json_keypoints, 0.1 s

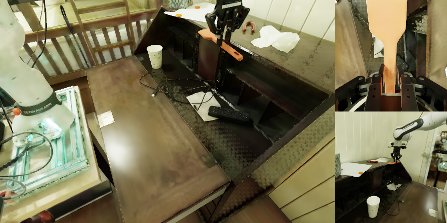R 624 -223 296, 1 -2 -100, 99 -15 2, 25. Camera 230 -622 534, 28 64 -72, 89 -46 -7
{"arm": {"points": [622.8, -219.8, 415.7, 602.2, -219.3, 295.3, 646.7, -225.8, 296.1]}}

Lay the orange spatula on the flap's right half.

{"arm": {"points": [576.4, -231.7, 407.9, 569.7, -234.7, 287.7, 589.6, -238.0, 288.4]}}
